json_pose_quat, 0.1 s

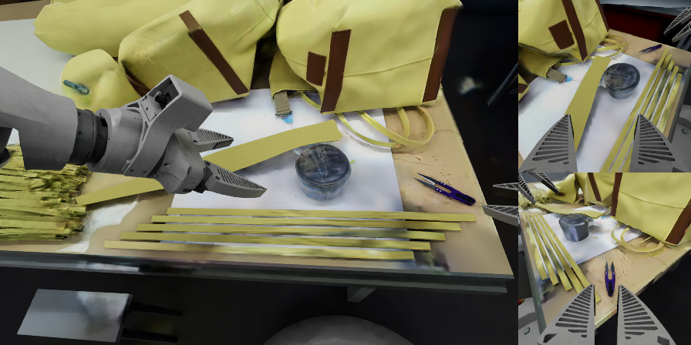R 490 -190 55, 44 65 -62, 82 -58 -2, 39. L 501 244 126, 40 -46 -79, -81 -58 -7, 111. Camera 244 131 512, 53 17 -83, 12 -98 -13
{"right": {"position": [0.490, -0.190, 0.055], "rotation": [0.208, -0.802, -0.409, -0.382], "gripper": 0.039}, "left": {"position": [0.501, 0.244, 0.126], "rotation": [0.115, 0.837, -0.441, 0.302], "gripper": 0.111}}

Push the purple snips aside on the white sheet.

{"right": {"position": [0.521, -0.182, 0.046], "rotation": [0.208, -0.791, -0.435, -0.377], "gripper": 0.036}, "left": {"position": [0.564, 0.258, 0.133], "rotation": [0.118, 0.804, -0.532, 0.238], "gripper": 0.110}}
